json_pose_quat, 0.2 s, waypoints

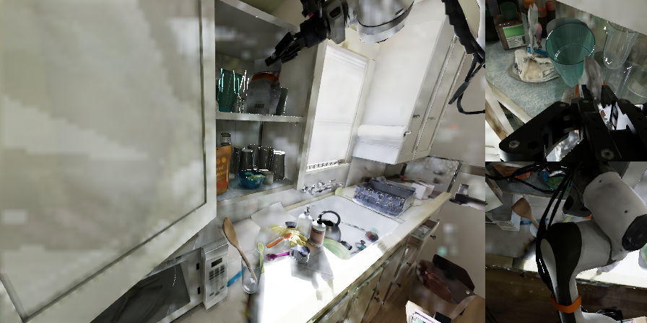R 638 12 834, 82 29 -49, 34 -94 2, 18. Camera 299 496 648, 65 -71 -27, -73 -69 5
{"arm": {"position": [0.638, 0.012, 0.834], "rotation": [0.078, -0.849, -0.154, -0.499], "gripper": 0.018}}

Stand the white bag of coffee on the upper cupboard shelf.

{"arm": {"position": [0.654, 0.017, 0.833], "rotation": [0.086, -0.844, -0.153, -0.507], "gripper": 0.000}}
